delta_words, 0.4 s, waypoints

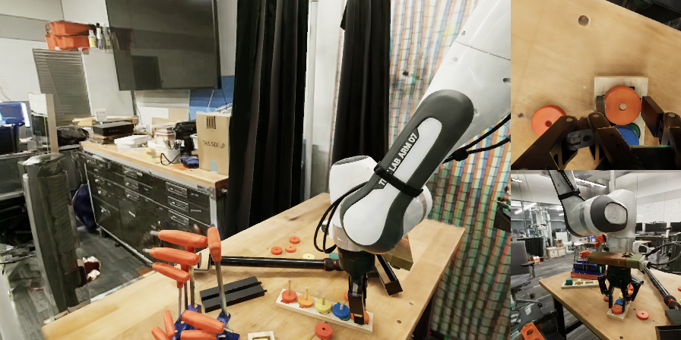R 226 468 525, 14 99 -6, -40 0 -92, 36. Camera 497, 0 26 96, 100 1 0

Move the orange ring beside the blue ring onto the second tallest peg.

R left 3 up 27 away 2 tipaway 0 close 36
